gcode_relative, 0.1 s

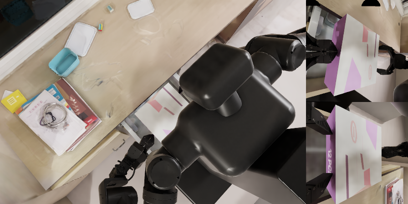R 90 -46 225, 1 65 -76, 100 -2 0, 108. L 92 193 242, 11 -72 -69, -99 -14 -1, 0. Camera 63 207 1296, 13 -13 -98, -70 -72 0

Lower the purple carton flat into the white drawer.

T1 G91 G1 X0.3 Y-0.3 Z-14.6 A-1.9 B0.0 C0.0 S107.8
T2 G91 G1 X0.3 Y-0.5 Z-13.6 A3.1 B-0.1 C-1.3 S0.0
